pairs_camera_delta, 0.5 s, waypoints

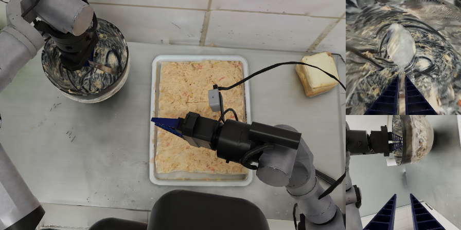R -37 16 799, -88 -29 36, 26 34 90, 28. L -231 -146 929, -7 22 97, 44 -87 22, 13. Camera 1001, 0 -24 -97

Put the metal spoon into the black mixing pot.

R: rotation rx=+0.0 ry=+0.0 rz=-0.1 grip=+1 | L: position x=+1 y=+4 z=+14 rotation rx=+0.1 ry=+0.1 rz=-0.1 grip=-13
